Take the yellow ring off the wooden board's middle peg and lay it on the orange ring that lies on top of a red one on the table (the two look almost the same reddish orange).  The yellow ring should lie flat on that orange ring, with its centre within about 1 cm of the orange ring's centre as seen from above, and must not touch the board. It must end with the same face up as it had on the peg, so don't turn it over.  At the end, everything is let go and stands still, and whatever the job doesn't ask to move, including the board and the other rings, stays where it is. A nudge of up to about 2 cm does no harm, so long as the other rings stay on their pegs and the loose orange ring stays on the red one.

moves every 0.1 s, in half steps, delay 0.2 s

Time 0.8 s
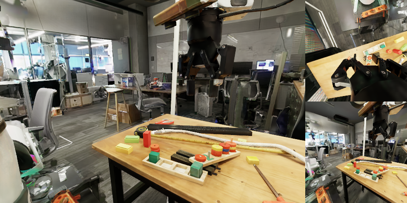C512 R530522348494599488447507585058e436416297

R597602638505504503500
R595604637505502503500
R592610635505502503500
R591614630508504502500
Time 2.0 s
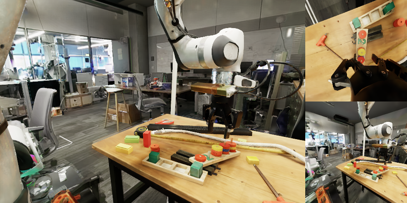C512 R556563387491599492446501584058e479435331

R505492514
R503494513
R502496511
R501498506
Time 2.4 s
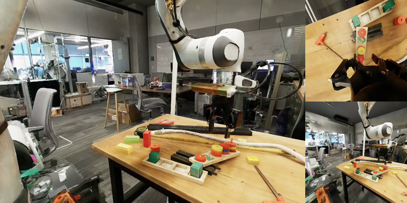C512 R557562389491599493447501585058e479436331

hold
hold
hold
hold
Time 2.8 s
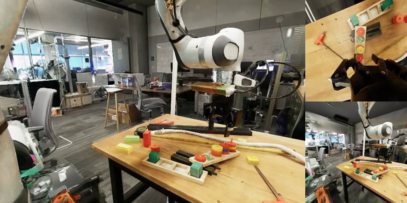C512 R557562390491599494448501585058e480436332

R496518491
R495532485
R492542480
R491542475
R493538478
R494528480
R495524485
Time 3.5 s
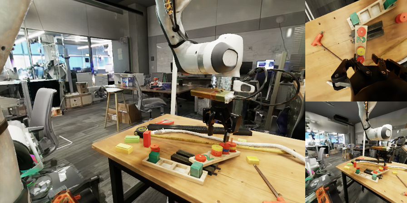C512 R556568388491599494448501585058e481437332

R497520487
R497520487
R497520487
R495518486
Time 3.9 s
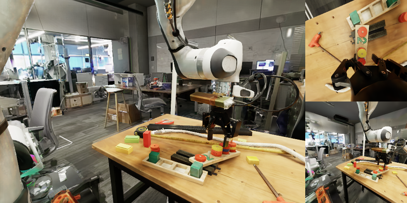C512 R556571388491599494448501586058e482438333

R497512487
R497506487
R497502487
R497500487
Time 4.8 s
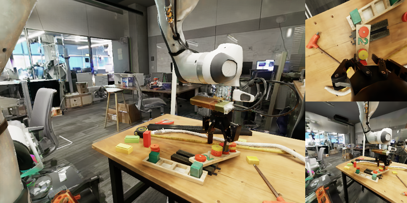C512 R556573387491599494449501586058e483439333

R496494499
R496494499
R498496500
hold
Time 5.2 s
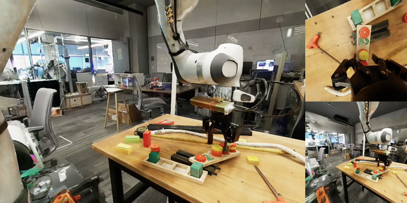C512 R555573386491599494448501585058e482439333

hold
hold
hold
R500500500500500502460
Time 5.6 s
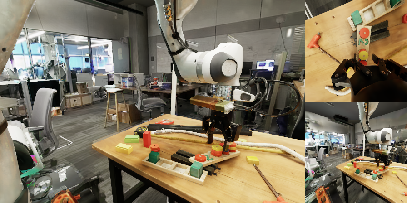C512 R555573386491599494448501585058e482438333

R500500500500500502460
R500500500500500502460
R500500500500500500460
R500500500500500500462
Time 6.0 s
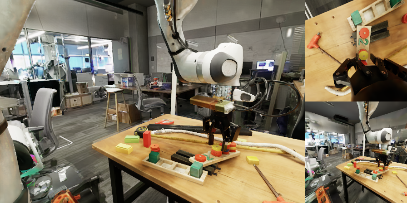C512 R555573386491599494448500585038e482438333

R500500500500500500465
R500500500500500500465
R500500500500500500465
hold
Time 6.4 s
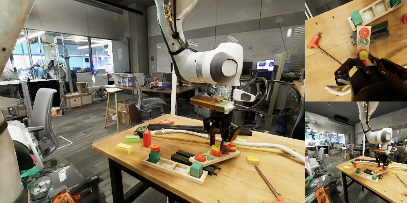C512 R555573386491599494448500585035e482438333

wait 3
R500494500
R500488500
R500470500
R500454500
R482430506500514500490
R463414510500528500490
R421430522499544498490
R384452532497554495490
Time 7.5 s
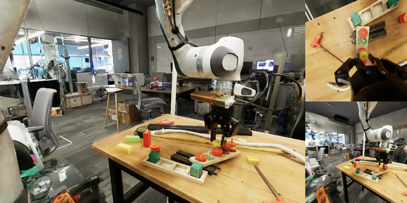C512 R555564388492600497454499589035e478434331

R357476540497560495490
R347492546497562493490
R352498545500564492490
R357498542500564490490
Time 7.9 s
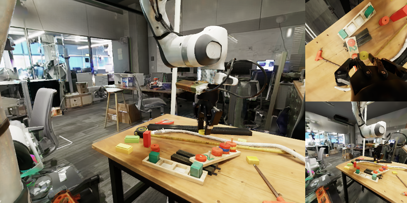C512 R538560394492600497476501597035e470429329

R361500539500564490490
R363500540501564488490
R381506534501558488490
R399512530500552490490
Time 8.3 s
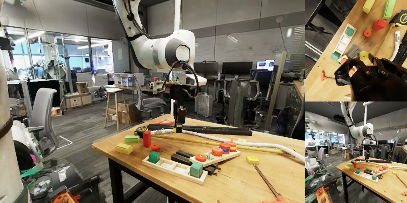C512 R517561401495600499507502600035e461425329

R428514520500540490490
R452514513500532492490
R478508507500520492490
R493502504499512494490
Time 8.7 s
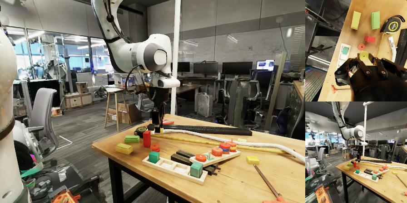C512 R502563406497600500528501596035e456423329

R503498503499508494490
R505496503501506494490
R505496503501504494490
R503496503499504494490
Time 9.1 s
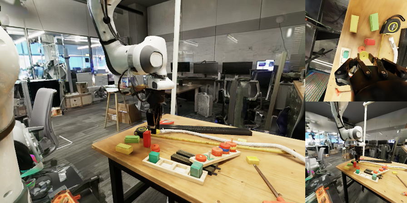C512 R501564406497600500532501595035e455423329

R502496500
hold
hold
hold
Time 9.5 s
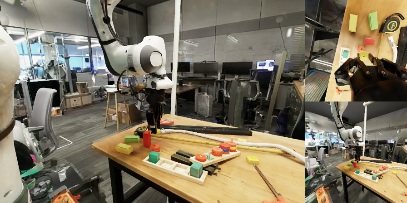C512 R501564406500600500534500594035e455423329

hold
hold
hold
hold
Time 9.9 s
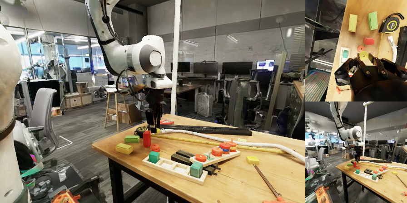C512 R501563406500600500534500594035e454423329

hold
R496524501
R493544503
R491558504
R492562506
R496560507
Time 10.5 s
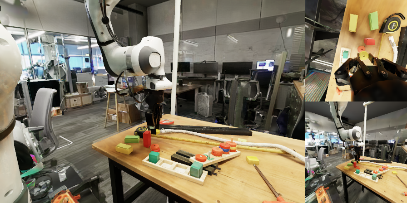C512 R500566406500600500534500594035e455424330

R500552508
R504542509
R504536509
R506532510
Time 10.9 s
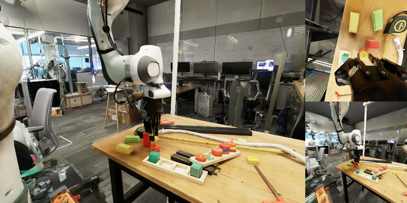C512 R499573405500600500533500594035e457426334

R506532510
R506532510
R506530510
R506524510
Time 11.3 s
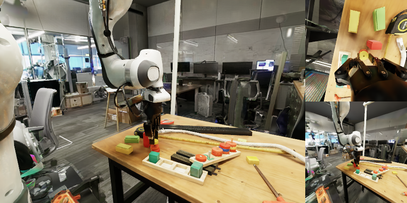C512 R499575405500600500533500594035e458427336

R506518510
R506514510
R507514512
R507514512
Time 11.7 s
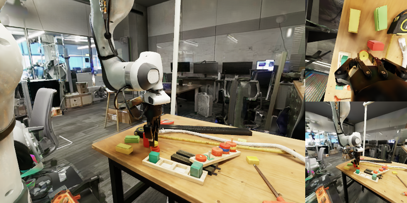C512 R499577405500600500533500594035e458428337

R507512512
R506510510
R505506505
R501502502
hold
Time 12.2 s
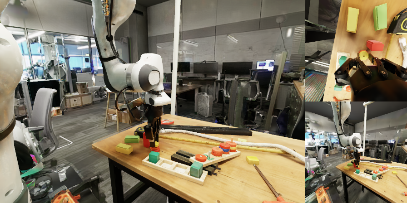C512 R500578406500600500534500594035e459429338

hold
hold
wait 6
R499498498500500500518
R499498498500500500518
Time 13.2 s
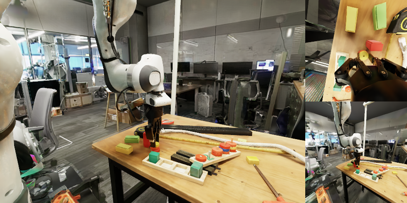C512 R500578407500600500534500594035e459429339

R499498498500500500518
R499498498500500502512
hold
hold
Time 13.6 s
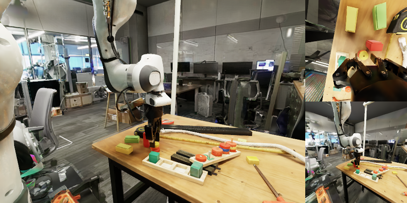C512 R500578407500600500534500594053e459429339

hold
hold
R497498497
hold
hold
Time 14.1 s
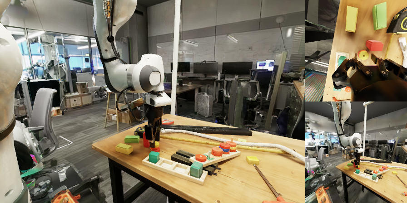C512 R500579407500600499534501594053e459429339

hold
R500480500
R500462500
R500426500
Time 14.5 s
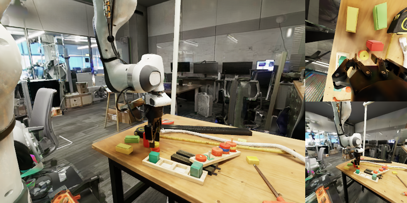C512 R500578406500600499534501594053e459429338

R500396500
R498390500
R498394500
R496430499
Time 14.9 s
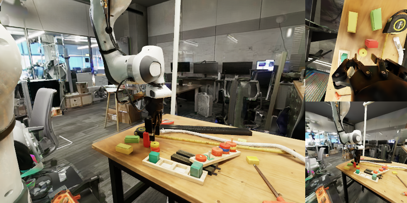C512 R500567407500600499534501594053e456425332

R496464499
R496492499
R497508497
R498510500
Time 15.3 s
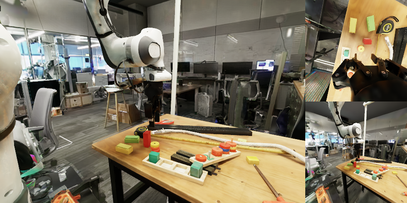C512 R500557407500600499534501594053e452421326

R498508501
R499506504
R501506504
R501506504
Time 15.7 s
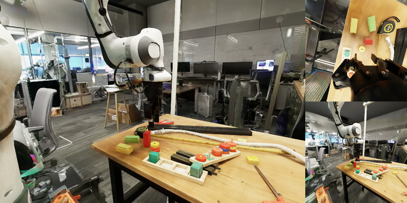C512 R499558406500600499534501594053e452421326

R503506505
R503504505
R503504505
R505502505
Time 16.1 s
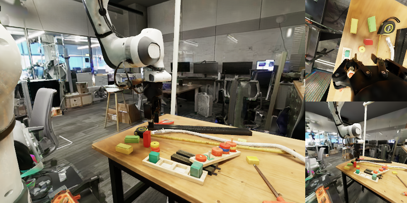C512 R499558406499600499534502594053e452421326

R503502505
R503500505
hold
hold
